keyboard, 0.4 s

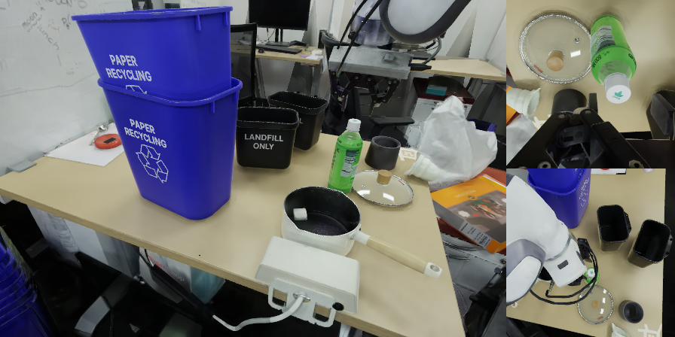R 249 223 622, 13 95 29, -90 -1 44, 57. Camera 468, 1 54 84, 100 -2 0

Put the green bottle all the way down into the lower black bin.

> x1
